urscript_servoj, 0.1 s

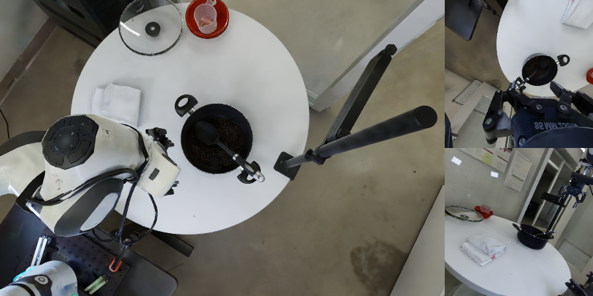R joints -18 -5 4 -136 -13 138 45, 501 -155 366, 10 -17 -98, 77 63 -3, 88. Camera 515 -289 1036, 12 8 -99, 52 -86 -1
servoj([-0.3217, -0.0907, 0.0670, -2.3677, -0.2216, 2.4139, 0.7845])
rq_move(0)

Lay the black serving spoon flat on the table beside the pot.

servoj([-0.3514, 0.0603, 0.0600, -2.2637, -0.2928, 2.4445, 0.9747])
